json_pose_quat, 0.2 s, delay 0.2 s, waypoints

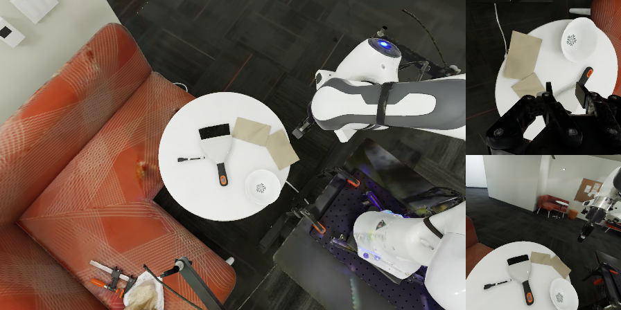R 403 -86 292, 5 29 -96, 9 95 29, 40. Camera 414 239 998, 15 -18 -97, -77 -64 0
{"arm": {"position": [0.403, -0.086, 0.292], "rotation": [0.020, 0.050, 0.987, 0.148], "gripper": 0.040}}

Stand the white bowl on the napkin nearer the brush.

{"arm": {"position": [0.398, -0.068, 0.234], "rotation": [0.025, 0.039, 0.988, 0.150], "gripper": 0.039}}
